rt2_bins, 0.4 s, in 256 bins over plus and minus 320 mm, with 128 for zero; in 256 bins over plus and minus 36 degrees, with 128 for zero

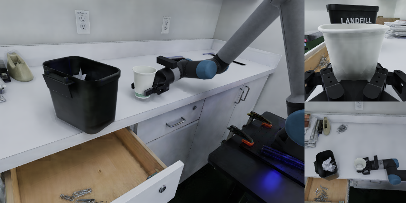R 488 370 43, -4 99 -17, 100 4 0, 66. Camera 30 754 329, 62 -61 -49, -66 -75 11

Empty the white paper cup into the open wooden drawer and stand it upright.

0 128 128 125 127 128 128 0
